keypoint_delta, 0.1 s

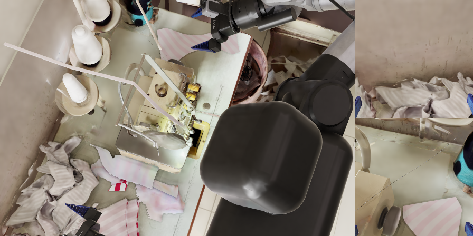R 50 1065 599, -81 59 2, 2 -2 100, 103. L -310 1041 34, -83 24 51, 52 -1 85, 103. Camera 1275, 0 96 29, 100 0 0

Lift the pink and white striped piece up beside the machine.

R535534519495497514505498503
